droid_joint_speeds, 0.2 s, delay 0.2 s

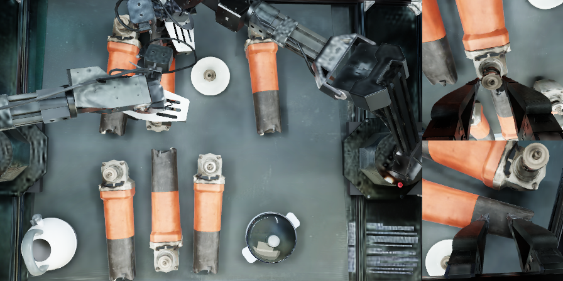R joints -35 44 -33 26 60 -59, 280 90 77, -13 50 -86, 97 26 1, 24. L joints 14 11 11 0 69 -66, 88 92 113, -1 1 -100, -17 -99 -1, 30. Camera 1 -8 852, 5 -3 -100, 1 -100 3

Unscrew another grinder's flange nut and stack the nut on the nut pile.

[0.00, -0.05, -0.01, 0.00, 0.04, 0.02, 0.60, 0.00, -0.02, -0.03, 0.00, 0.06, 0.00, 1.00]
